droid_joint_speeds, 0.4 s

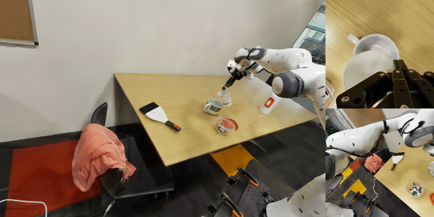R joints -31 59 -27 -57 38 120 98, 597 -572 212, 25 0 -97, 32 -94 8, 3. Camera 287 632 671, 43 -70 -57, -69 -66 28

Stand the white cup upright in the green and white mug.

[-0.67, 0.02, 0.70, -0.19, 1.07, 0.04, -0.82, 1.00]
